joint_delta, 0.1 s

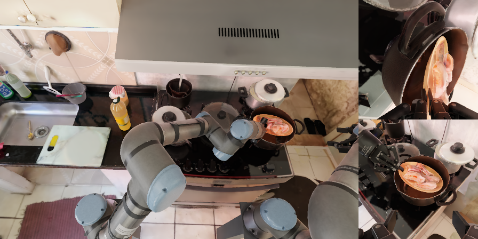R joints -139 -75 -112 -87 135 -97, 281 -602 334, 50 50 -70, 70 -71 0, 88. L joints -143 -124 -90 -9 86 -109, 378 -391 199, 39 -62 -68, 65 -33 68, 5. Camera -138 37 1062, 55 -1 -83, 2 -100 2

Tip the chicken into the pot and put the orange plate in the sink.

L530506541371413458495
